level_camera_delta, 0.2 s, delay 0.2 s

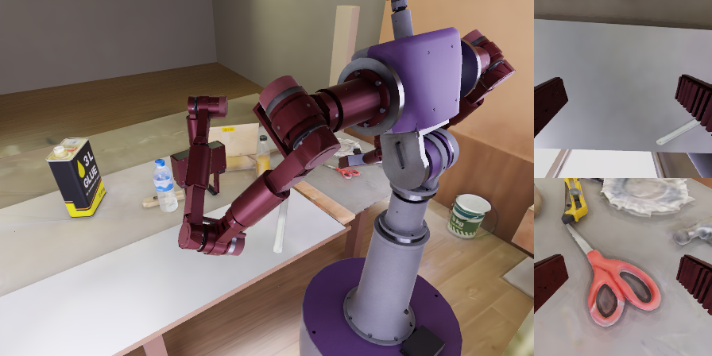R 354 751 1255, -14 61 78, 98 -1 18, 92. L -207 645 897, -1 100 -2, 78 2 63, 92. Camera 804, 0 55 84, 100 0 0

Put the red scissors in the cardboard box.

R502530492500512501501
